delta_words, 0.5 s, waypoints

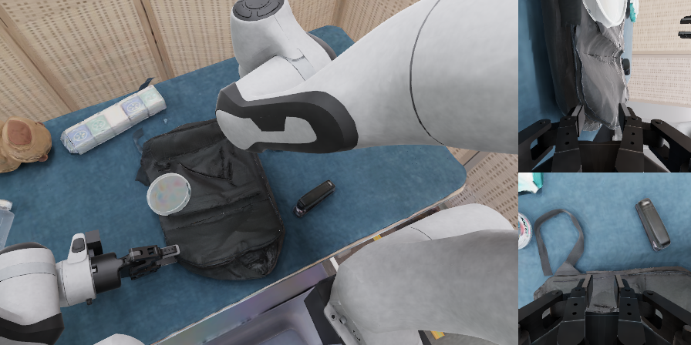R 23 601 426, 8 99 9, 23 7 -97, 26. L -207 736 186, 88 33 35, 30 -95 12, 39. Camera 805, -1 88 47, 100 1 0

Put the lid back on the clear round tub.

R right 9 down 11 away 81 tipnear 3 ccw 30 close 10 L left 74 up 2 away 22 tipaway 1 ccw 2 tipright 1 close 3
